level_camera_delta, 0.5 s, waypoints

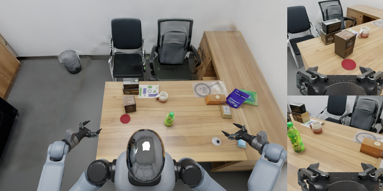R 576 1049 394, -41 59 70, 87 1 50, 103. L -316 1058 414, 44 55 71, 85 0 -53, 103. Camera 1280, 1 85 52, 100 -1 0

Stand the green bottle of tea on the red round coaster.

L701525524502532497500
